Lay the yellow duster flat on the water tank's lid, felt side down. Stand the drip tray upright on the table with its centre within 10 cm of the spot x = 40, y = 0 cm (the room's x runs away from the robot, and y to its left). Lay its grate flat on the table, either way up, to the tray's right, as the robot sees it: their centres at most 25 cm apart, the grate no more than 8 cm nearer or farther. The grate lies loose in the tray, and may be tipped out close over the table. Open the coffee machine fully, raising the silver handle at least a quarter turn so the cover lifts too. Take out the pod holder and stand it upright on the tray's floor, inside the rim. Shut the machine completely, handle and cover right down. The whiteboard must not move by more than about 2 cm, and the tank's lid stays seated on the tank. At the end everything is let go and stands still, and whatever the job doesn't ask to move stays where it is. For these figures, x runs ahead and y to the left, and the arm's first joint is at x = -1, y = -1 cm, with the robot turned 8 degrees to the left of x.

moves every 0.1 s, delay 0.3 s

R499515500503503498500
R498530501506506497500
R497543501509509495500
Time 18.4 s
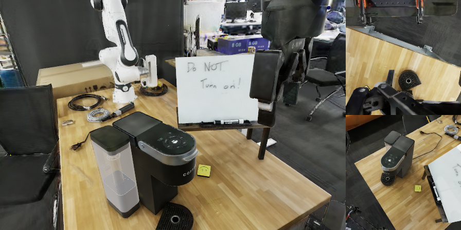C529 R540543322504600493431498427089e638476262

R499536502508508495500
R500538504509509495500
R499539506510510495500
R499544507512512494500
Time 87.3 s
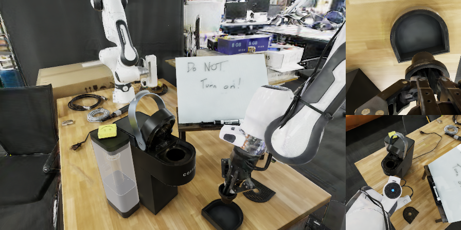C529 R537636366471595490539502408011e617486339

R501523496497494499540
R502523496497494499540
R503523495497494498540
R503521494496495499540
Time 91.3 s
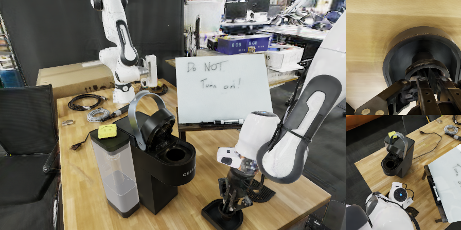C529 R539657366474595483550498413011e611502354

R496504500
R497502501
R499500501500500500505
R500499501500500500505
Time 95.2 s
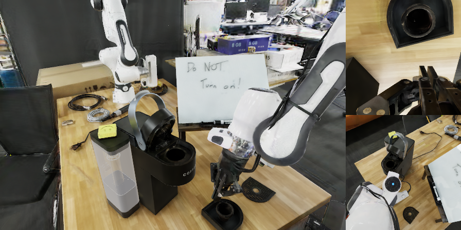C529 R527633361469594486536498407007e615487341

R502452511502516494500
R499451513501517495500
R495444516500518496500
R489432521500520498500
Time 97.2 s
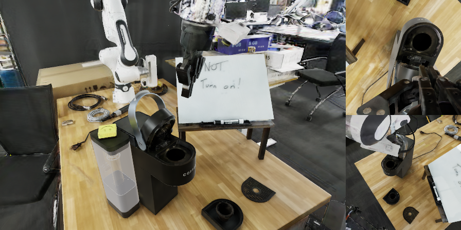C529 R505555378483599502455495411007e611469305

R446480531503511499500
R456481528504508499500
R454484531505507499500
R451485531504506499500
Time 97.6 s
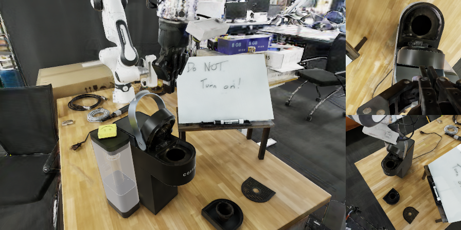C529 R494554383486599504444496417007e591470300

R448484532503507500500e432539504
R447488536503505500500e434544512
R445492538504503501500
R450494535504500501500
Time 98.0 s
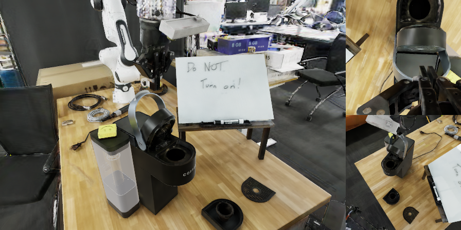C529 R485554388490599506437498422007e573476297

R459501528504499501500
R468504520504498502500
R474504513503497503500
R478498508502497504500
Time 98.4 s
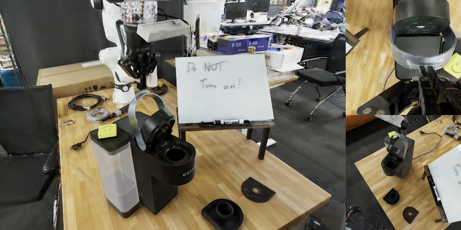C529 R475557396492599506432499426007e559486300

R481496506502497505500
R483499505502498505500
R484502504502498504500
R486504503502498504500
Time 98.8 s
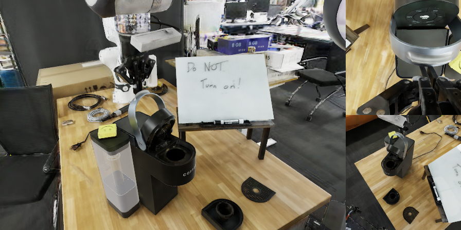C529 R472562399494600508433501426007e553491302

R487502502502498504500
R487498501502497505500
R488495500501497506500
R488492499501497506500
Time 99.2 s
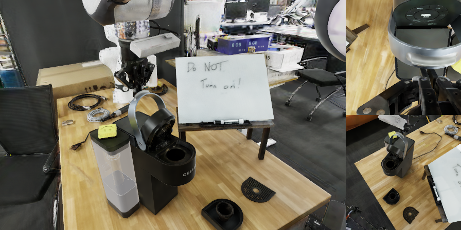C529 R471566400494600508432502426007e552492303

R488489499501498506500e500499495
R488487499501498505500e500499495
R488486499501498505500
R488485499502498504500
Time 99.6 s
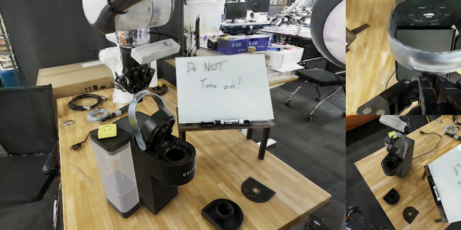C529 R471569400494600508433502426007e551493302

R488484499502498504500
R489485500502498504500
R491487501502498503500
R494491503502499502500
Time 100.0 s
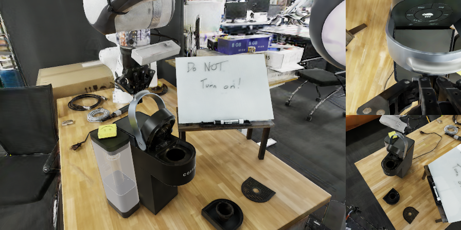C529 R470569400493599507433501426007e551493302

R496494504
R497496504
R498498503
R499499502
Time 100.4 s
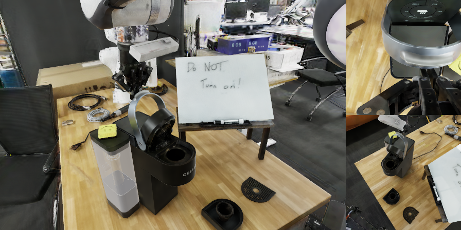C529 R469567399491599508434500425007e551493301

hold
hold
hold
R508496493
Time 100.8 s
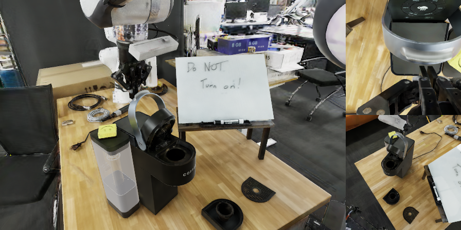C529 R468566400490599509434501425007e552492301

R516491486
R527488476
R536486467
R533490467
R538497461497500500500
R542503459496501500500
R545509456496501499500
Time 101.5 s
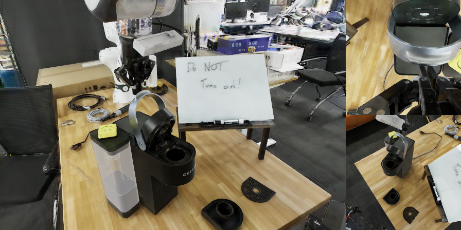C529 R472561398490599512434502425007e555488297

R546513455495501499500e554466483
R544518456494501499500e553470489
R541521458494501499500
R536524462494500499500
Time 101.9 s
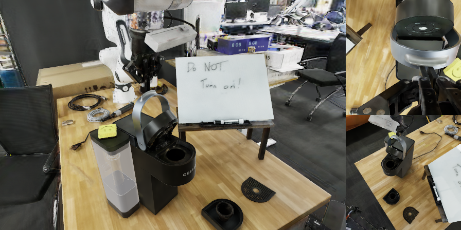C529 R480557391489598514434503425007e565480291

R533526464495500499500
R529527466495500499500
R526529467494500499500
R524531468494500498500
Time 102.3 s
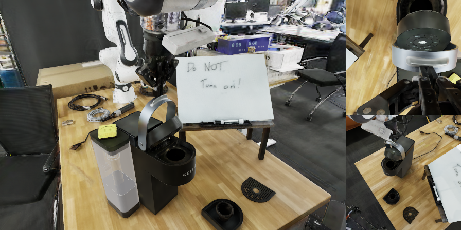C529 R489558384489598514434503425007e576474287

R524532470495500498500
R527538468497500497500
R531545465497500497500
R531547467498500497500
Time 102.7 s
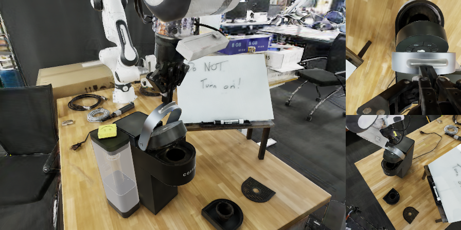C529 R495560379487598512434500425007e584471286

R532552470499500496500
R531557471500499496500
R528558473499499496500
R525552477499499497500
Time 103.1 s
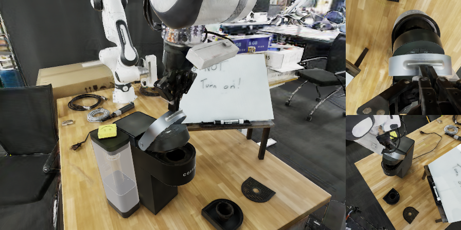C529 R499564373486599510434498425007e586470280

R520538483
R516532486
R513528487
R511527487
